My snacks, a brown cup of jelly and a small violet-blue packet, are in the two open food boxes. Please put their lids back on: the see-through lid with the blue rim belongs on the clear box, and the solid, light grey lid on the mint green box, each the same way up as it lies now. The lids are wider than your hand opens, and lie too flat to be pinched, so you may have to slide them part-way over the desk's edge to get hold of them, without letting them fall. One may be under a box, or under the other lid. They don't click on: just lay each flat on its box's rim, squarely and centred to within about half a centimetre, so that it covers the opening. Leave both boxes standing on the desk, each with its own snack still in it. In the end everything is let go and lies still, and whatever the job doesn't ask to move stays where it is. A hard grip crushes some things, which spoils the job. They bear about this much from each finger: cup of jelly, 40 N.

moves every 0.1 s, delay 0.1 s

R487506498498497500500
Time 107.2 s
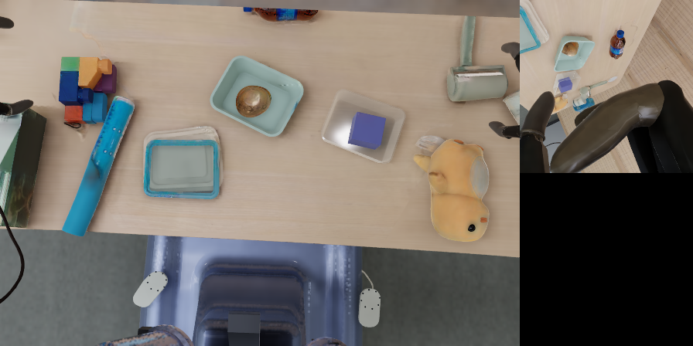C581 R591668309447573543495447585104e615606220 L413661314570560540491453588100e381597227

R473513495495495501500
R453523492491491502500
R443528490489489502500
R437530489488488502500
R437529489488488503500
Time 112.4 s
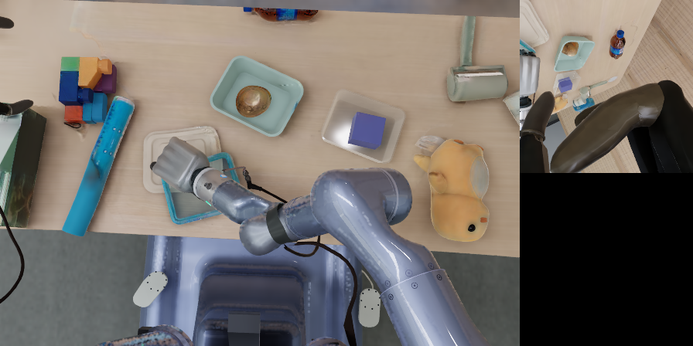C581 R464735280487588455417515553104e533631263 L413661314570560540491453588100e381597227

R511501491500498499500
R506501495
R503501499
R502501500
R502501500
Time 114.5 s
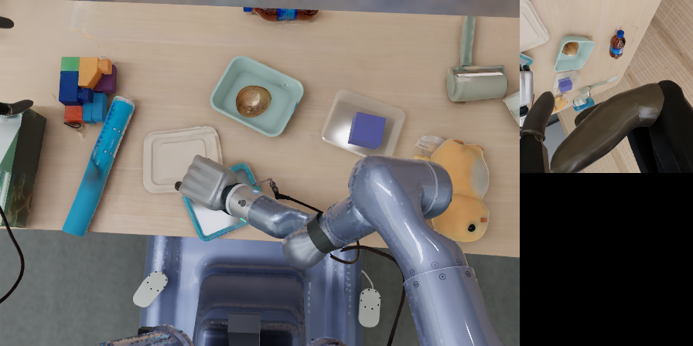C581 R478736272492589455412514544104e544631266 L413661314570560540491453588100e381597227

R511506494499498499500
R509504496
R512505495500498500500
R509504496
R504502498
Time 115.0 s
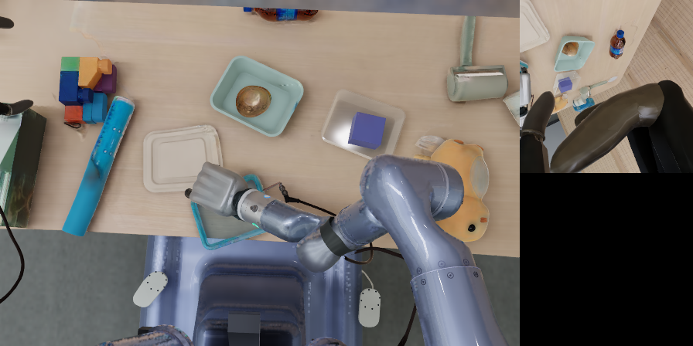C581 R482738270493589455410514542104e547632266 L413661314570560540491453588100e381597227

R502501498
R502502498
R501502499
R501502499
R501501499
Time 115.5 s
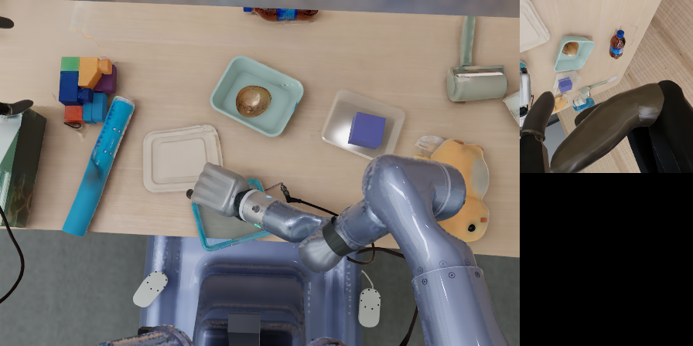C581 R482738270493589454410515542104e547632266 L413661314570560540491453588100e381597227

R501501499
R501501499
R501501499
R501501499
R501501499
R501501499
R500499499
R499496500
R493497499
R486498499
R483500494500498501500
R483501489
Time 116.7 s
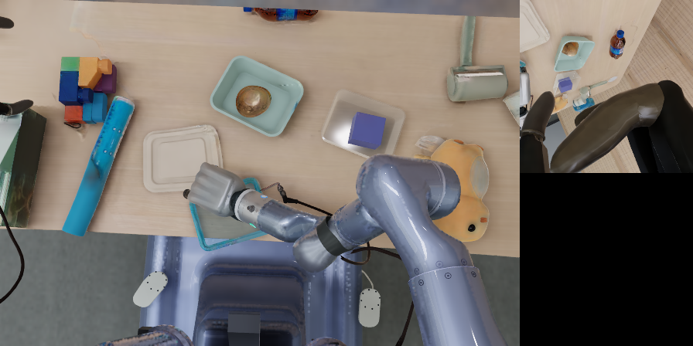C581 R479738269494589454410516541104e545632266 L413661314570560540491453588100e381597227

R489503491
R495504494
R501504496
R504504495499499499500
R511504493499497499500
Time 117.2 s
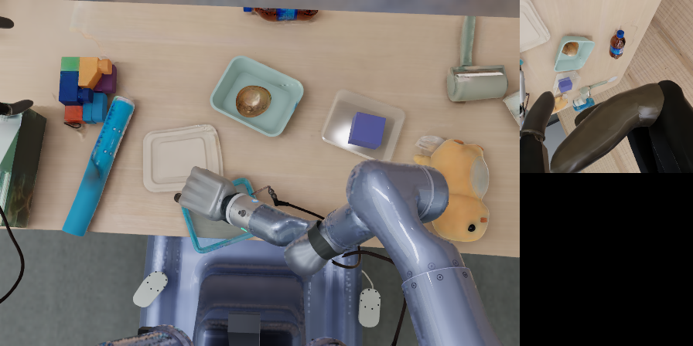C581 R476738268494589455410514540104e544633265 L413661314570560540491453588100e381597227

R517503490499496499500
R522504489498496498500
R523504490498495498500
R522504491499496498500
R520504491499497498500
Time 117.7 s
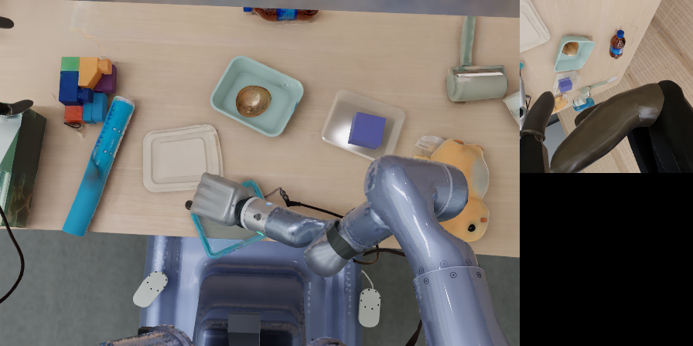C581 R483738265496589455407514534104e549632266 L413661314570560540491453588100e381597227

R513504493e511502500
R508505496e507502500
R505504496
R505504496
R504504496
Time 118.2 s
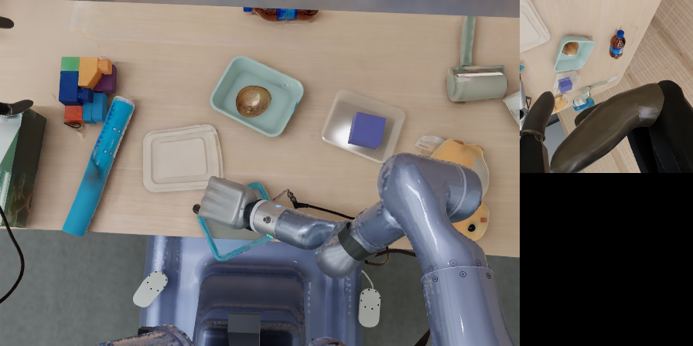C581 R486738264497589455406514533104e552632266 L413661314570560540491453588100e381597227

R504504497
R504504497
R504504496
R504504496
R504504496
R504504497
R504504497
R504504496
R503496497
R503488498
R502482497495506500492
R498477499492514502492
R501482497486524503489
R503488494482531503493
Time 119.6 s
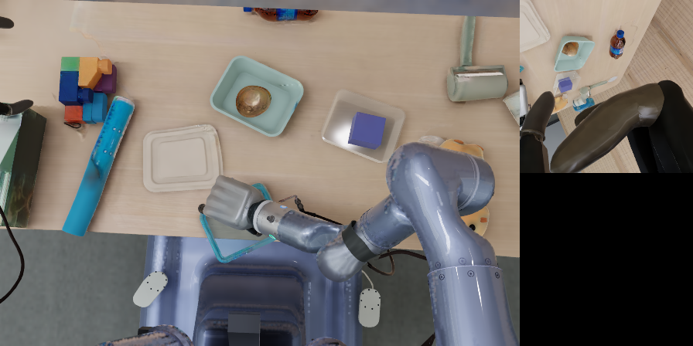C581 R489732262492584446412519543096e554627268 L413661314570560540491453588100e381597227

R506493492480535503490
R505493492480535503493
R506493492480535502490
R505493492480534503493
R505493493480534503490
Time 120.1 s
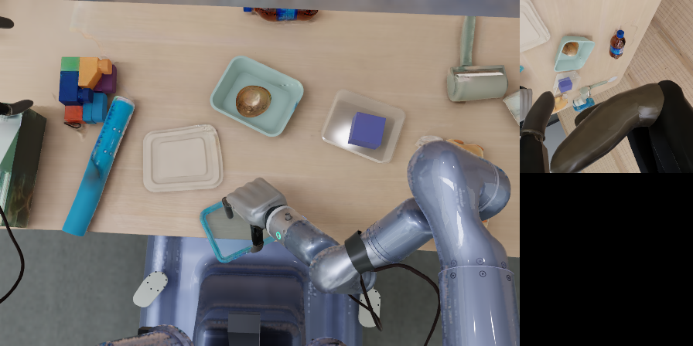C581 R493730256451560436449540576077e559629267 L413661314570560540491453588100e381597227

R505494493480534502493
R504493493481535502491
R504494493481535503494
R503495492481534503492
R503495492481535503495
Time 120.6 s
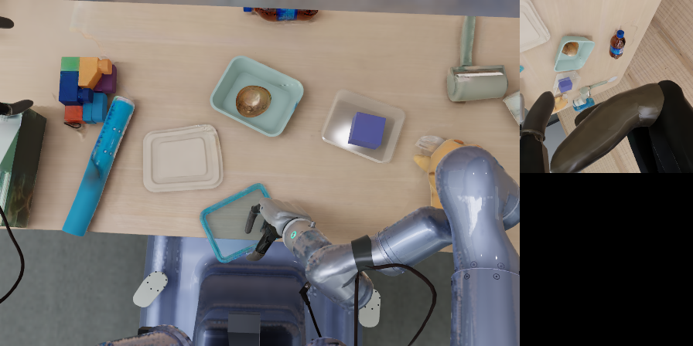C581 R497728251415537461496567574060e567634264 L413661314570560540491453588100e381597227

R501495492482535504494
R501495492482535504500
R500497492482535503493
R499499492482534503500
R497503492481534504494e514525477
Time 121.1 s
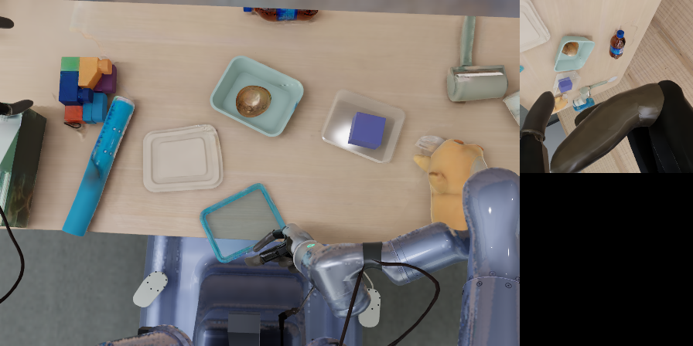C581 R498727245404525510528588538047e574642257 L413661314570560540491453588100e381597227

R496505493481535504500e513525474
R494510495482536503494
R492514496482535503500
R493513497485528503500
R494510499488522502500
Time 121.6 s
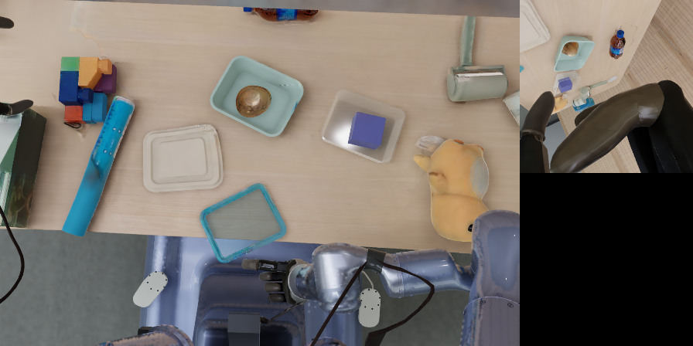C581 R495732241425532558528595484037e579654244 L413661314570560540491453588100e381597227

R497505501494512501500
R498501503499504500500e499499502
R500500504e499497505
R501500503
R502500503
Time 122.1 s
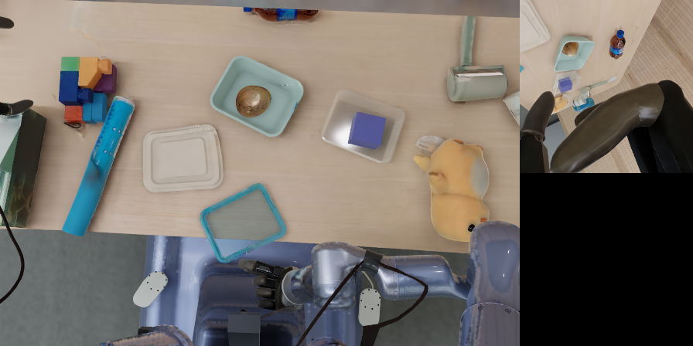C581 R494733240431535564525594476037e578656241 L413661314570560540491453588100e381597227

R501500504
R500500503
R500500502
hold
hold
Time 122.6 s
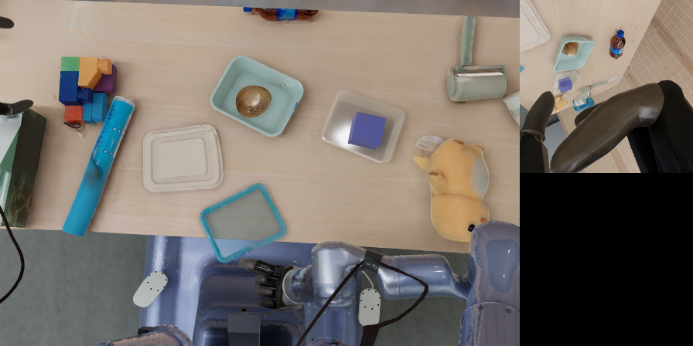C581 R494733241432534564525594477037e578656241 L413661314570560540491453588100e381597227

hold
R502508502
R504516503
R504521507
R501522510
R495514515e491495511
R490506518e488492517
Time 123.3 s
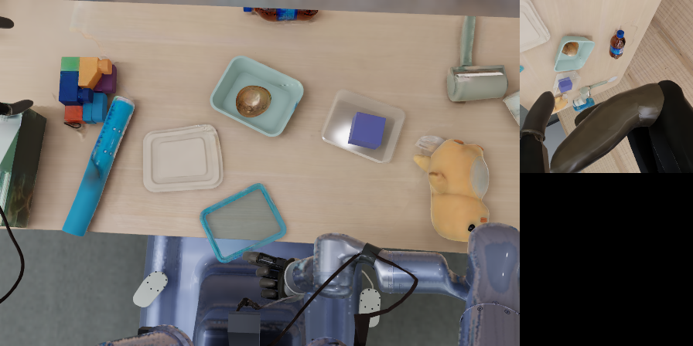C581 R495741245432535564526594477037e578657241 L413661314570560540491453588100e381597227

R492501512500500501465
R498501504500500501465
R500500499499500500494
hold
hold
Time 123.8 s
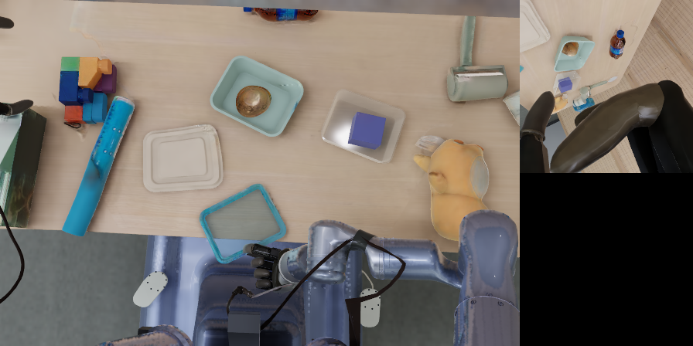C581 R493742248431534564525594476005e575655245 L413661314570560540491453588100e381597227

hold
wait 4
R501489500
R501477500
R504466505501502501499
R509462510501504501499
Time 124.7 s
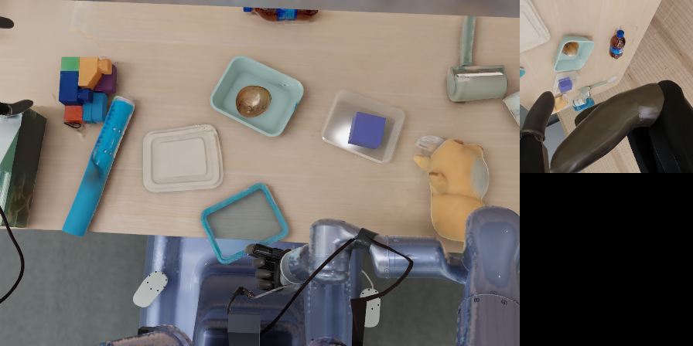C581 R494735249433535565525594475005e579652246 L413661314570560540491453588100e381597227

R526474526501512500499
R539487540500520500499
R548495546500524500499
R546494546500524501499
R547494546500524500499
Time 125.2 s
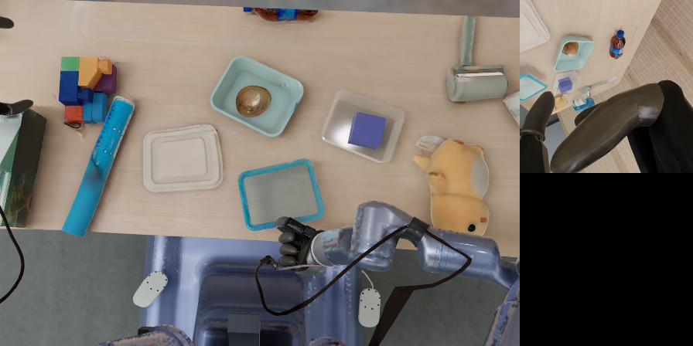C581 R511727264454535581517594469005e591646243 L413661314570560540491453588100e381597227

R547495548501524500499
R547495547501524500499
R547495546501524501499
R538496538501520501499
R531497530500516500499
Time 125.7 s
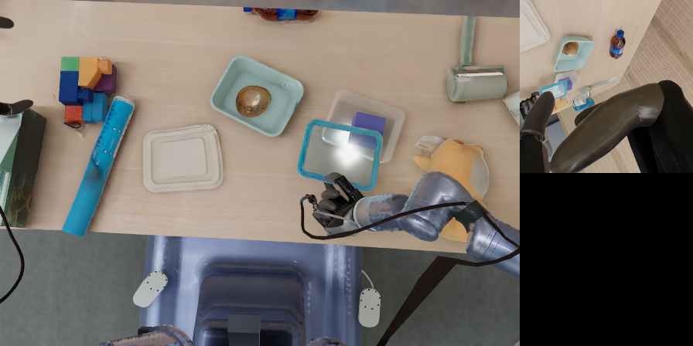C581 R535725286490535593503594466005e600640236 L413661314570560540491453588100e381597227

R514497516500508500499
R504498507
hold
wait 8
R503504508
R505508516
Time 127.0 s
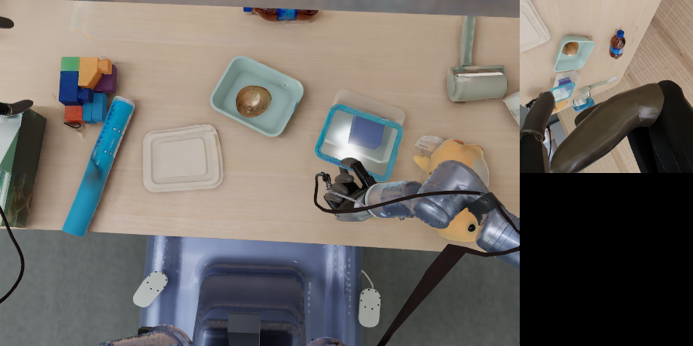C581 R541725292500535594500594465005e601639236 L413661314570560540491453588100e381597227

R506510515
R503511508
R501510502
R500508500
R500505499
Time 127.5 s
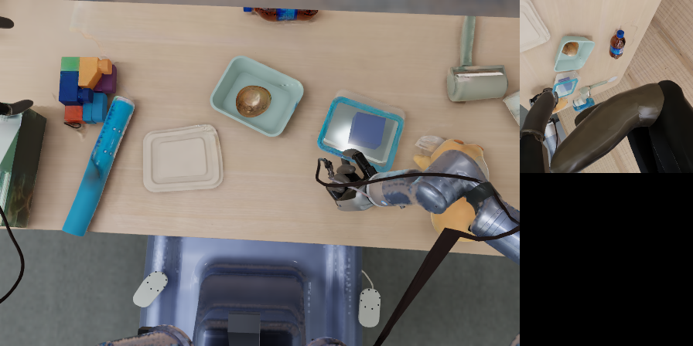C581 R543729296500534594499594466005e599641237 L413661314570560540491453588100e381597227

R500502499
hold
R501501499
R501501499
R501501499
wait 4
R501502499
R501502499
R501502499500501500532
R501501499500501500532
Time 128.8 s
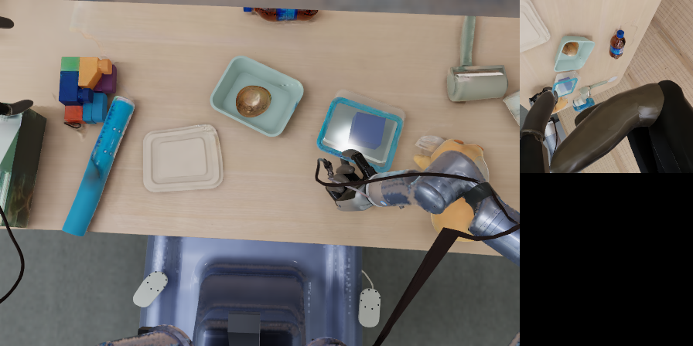C581 R543730296501534594499594466010e599641237 L413661314570560540491453588100e381597227

R500500500500500500519
R499499501501500500505
hold
hold
hold
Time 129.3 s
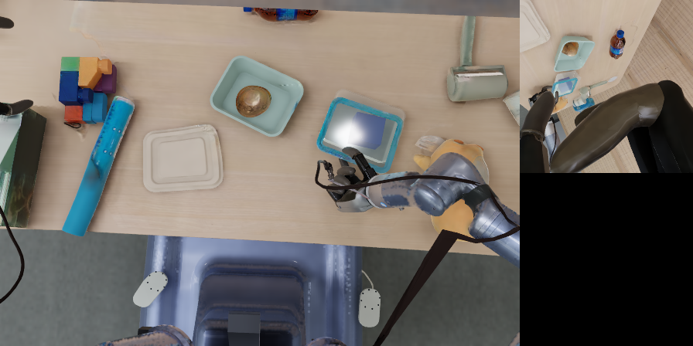C581 R543730296501534594500594466025e599642236 L413661314570560540491453588100e381597227

R497499492
R494499484
R500495484
R507490489
R513489495
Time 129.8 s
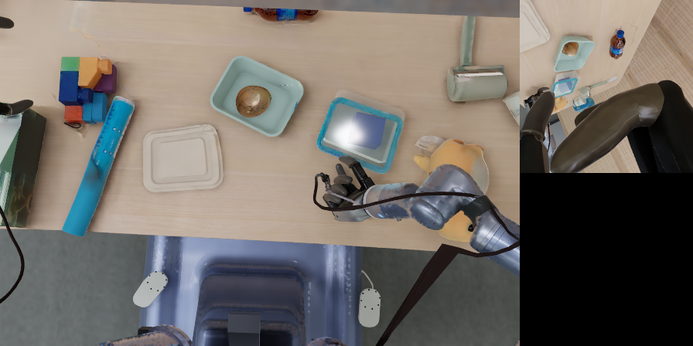C581 R543728291501534594499594466025e601641234 L413661314570560540491453588100e381597227

R511489498
R507493500
R503497501
hold
hold
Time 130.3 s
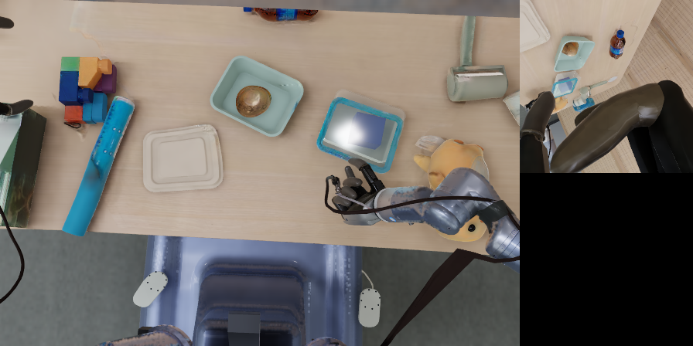C581 R545726290501534594499594466025e603638232 L413661314570560540491453588100e381597227

R505500505
R509500509
R510499513
R506499515
R504499515
R504499515
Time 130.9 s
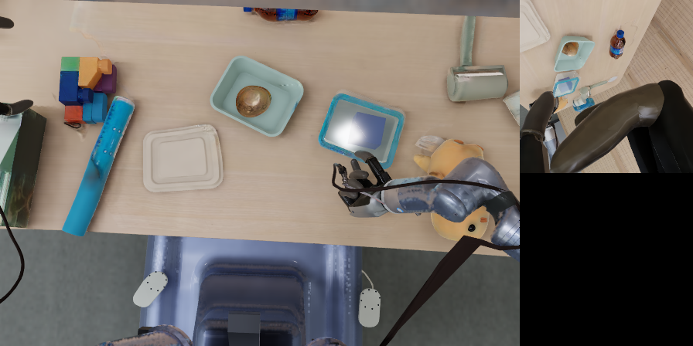C581 R548726294501534594500594466026e603637234 L413661314570560540491453588100e381597227

R502499509
R501499504
hold
hold
R498496495 L511511499497499500500
R496492489 L522523497494498499500
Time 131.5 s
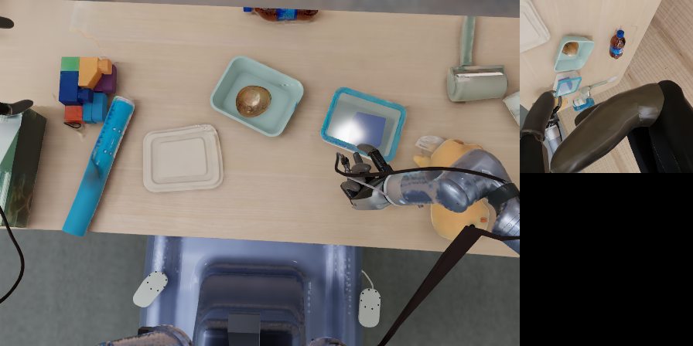C581 R549726297501534594499594466026e603636234 L413661314569560540491453588100e381599228

R503474484500499500511 L538538495490498497500
R511458483500499500511 L545547495488497497500
R532453484500500499530 L551550494487497495500
R547456483500500499527 L550550494487496495500
R557458484500501499539 L550549494488496496500
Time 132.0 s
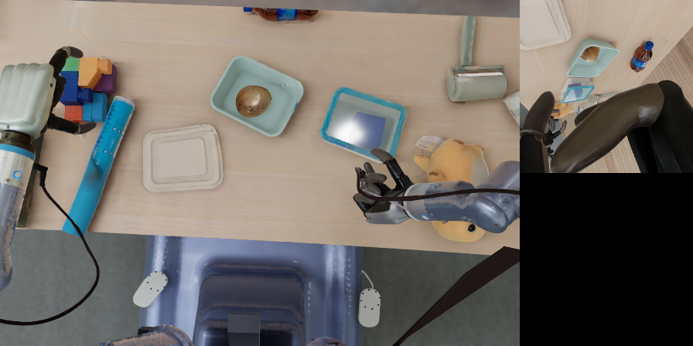C581 R558707288499534594499594466055e611623225 L434685310568567531485472595100e385616236

R556457484500502499529 L551549494487496496500
R548465488500503499528 L550549495487496496500
R538474490500502499517 L549549495488496496500
R520487495500501499510 L549549494488496497500
R509496498 L549549494487496498500
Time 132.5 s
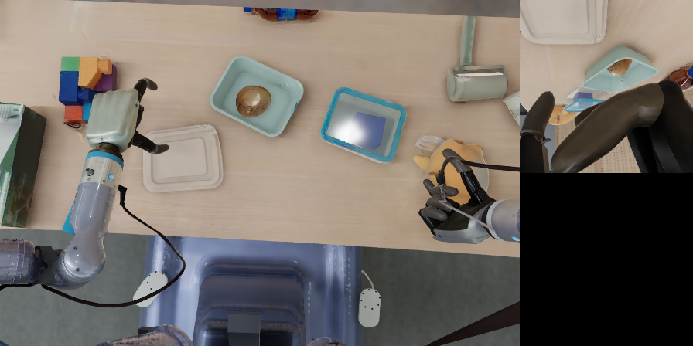C581 R576692282500534594499594466093e616607210 L457708307569570521478492597100e397637246

L540540496490497498500
L532531497492498498500
L515516499496499499500
L507505499
hold
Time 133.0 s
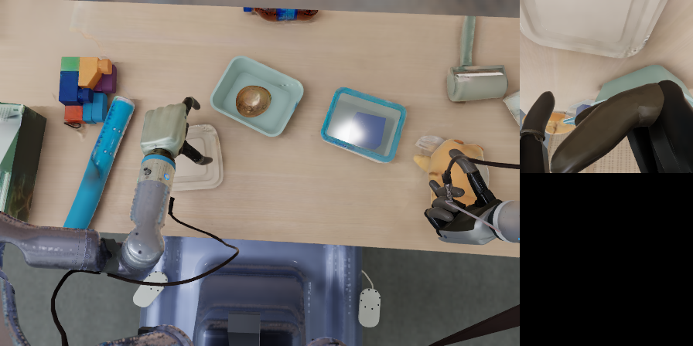C581 R577692281501534594500594466094e616606209 L472724304570570514475506597100e412649251

hold
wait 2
L500502500494499507500
L500504501488498513500
L504505501480497519500
L502508501475496525500
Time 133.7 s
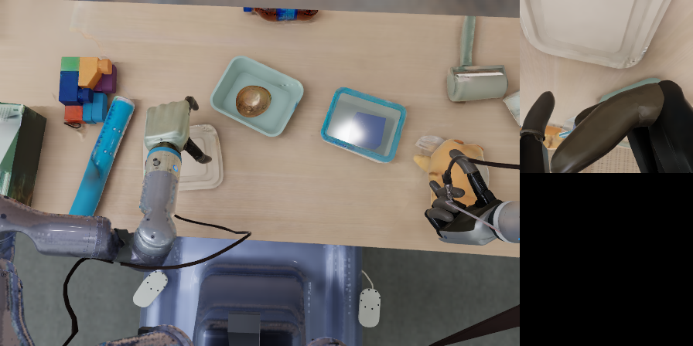C581 R578692281501534594500594466094e616606209 L471726305553585502471516595100e422646257

L505507501474495526500
L505508499473495527500
L507513498481496518500
L508518498489496509500e552497496
L503516498494498504500e530498496
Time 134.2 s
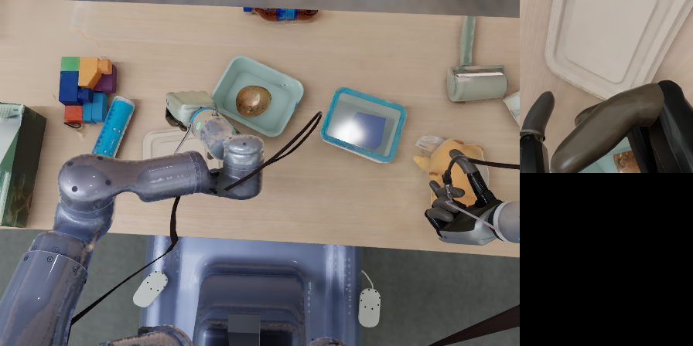C581 R578692281501534594500594466094e616606209 L471731305518594473456533584100e450641266

L503508500
L500505500
L501504500
L501503499
L501503499
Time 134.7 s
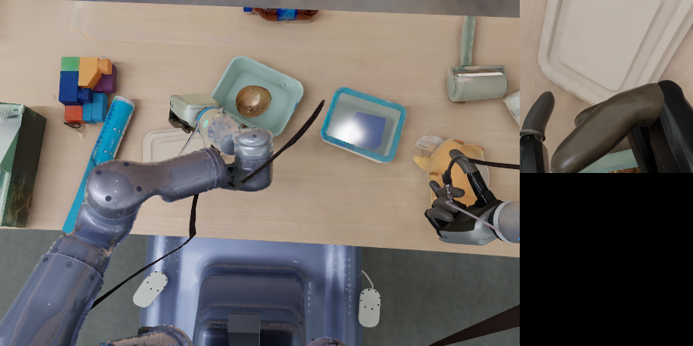C581 R578692281501534594500594466094e616606209 L472735305516594470455534582100e457641264

L501502499e503496502
L501502499e503495502
L501502499
L501502499
L501502499
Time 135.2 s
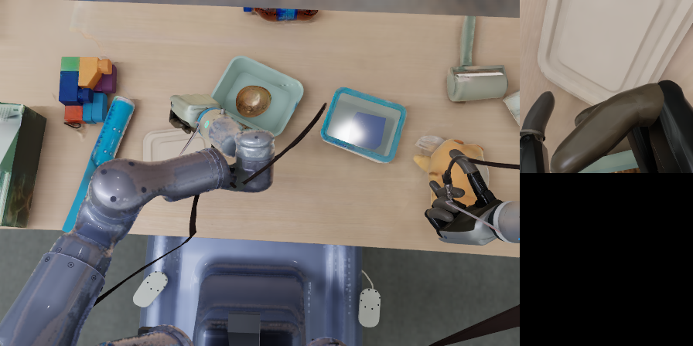C581 R578692281501534594500594466094e616606209 L472735305516594470455534583100e458640264

L501502499
L501502499
L501502499
L501502499
L501502499
L501502499
L501502499
L501502499
L501502496500498499500
L502502493500496499500
L502501488499494500500
L502501484499492500500
L503501479499489500500
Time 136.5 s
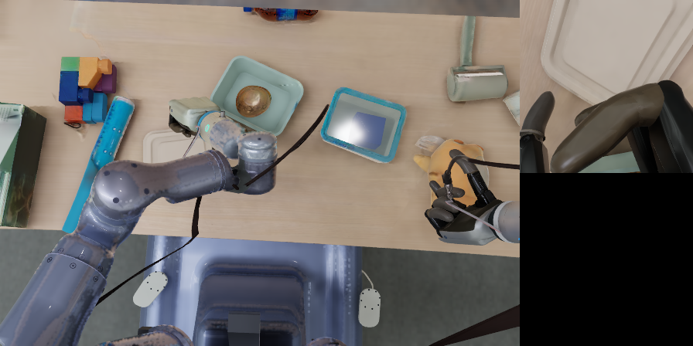C581 R578692281501534594500594466094e616606209 L472735303518594472449533580100e459640264

L503501475499486500500
L503501474498485500500e511497498
L501501474498485500500e510496499
L501501474499485500500
L500501474499485500500
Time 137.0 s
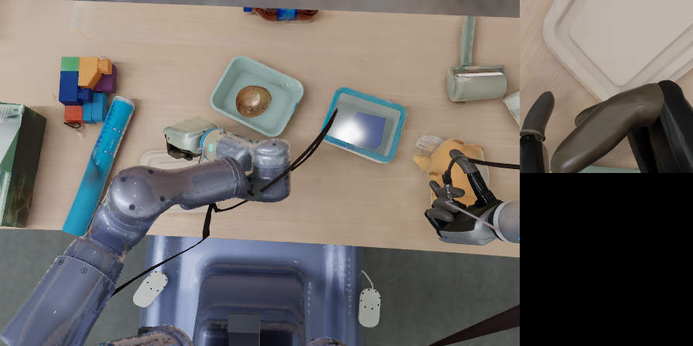C581 R578692281501534594500594466094e616606209 L472735292525594478431533565100e464640262

L500501475498485500500
L499501475498485500500
L499501475498485499500
L498501476498485499500
L498501479498488500500e499496503
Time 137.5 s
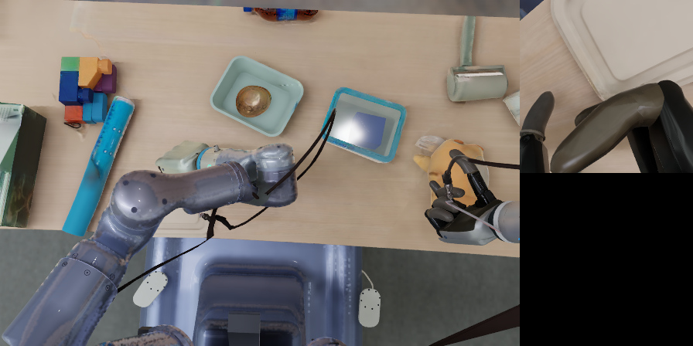C581 R578692281501534594500594466094e616606209 L471735281531594487415533542100e464641261

L498501482498491500500e501495503
L499501488498496500500
L500501493
L500501494
L500501495
